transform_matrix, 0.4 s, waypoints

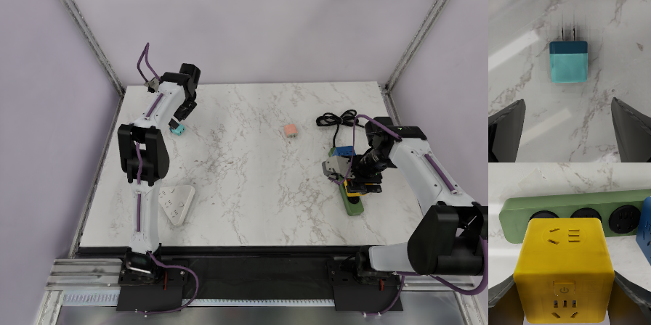R 242 -310 113, 4 21 -98, 100 8 6, 60. L 513 281 95, 31 53 -79, 87 -50 1, 71. Camera -111 15 855, 50 3 -87, 1 -100 -3
right matrix: -0.091 0.995 0.038 0.242 0.975 0.081 0.207 -0.310 0.202 0.056 -0.978 0.113; gripper: 0.060
left matrix: 0.388 0.867 0.314 0.513 0.685 -0.498 0.531 0.281 0.617 0.009 -0.787 0.095; gripper: 0.071

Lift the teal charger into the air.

right matrix: -0.105 0.994 -0.026 0.221 0.978 0.108 0.177 -0.314 0.179 -0.007 -0.984 0.109; gripper: 0.018
left matrix: 0.387 0.866 0.317 0.514 0.687 -0.500 0.527 0.279 0.615 0.013 -0.788 0.095; gripper: 0.070
